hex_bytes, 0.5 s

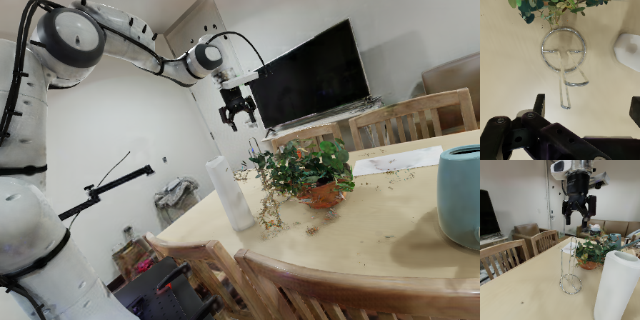R -16 89 909, 0 100 -1, -85 0 -52, 83. Camera 418, -9 21 97, 91 40 0

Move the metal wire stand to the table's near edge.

80C7E29E78017F67DE33A
